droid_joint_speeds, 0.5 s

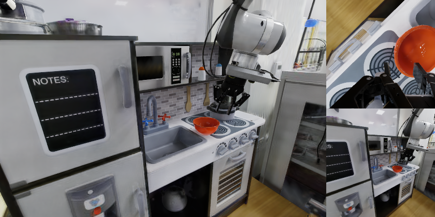R joints -17 12 -6 -130 26 144 1, 528 -182 103, 19 19 -96, 68 68 27, 40. Camera 155 340 325, 80 -51 -32, -55 -83 -4

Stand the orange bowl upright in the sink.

[0.00, 0.00, 0.00, 0.00, 0.00, 0.00, 0.00, 0.56]
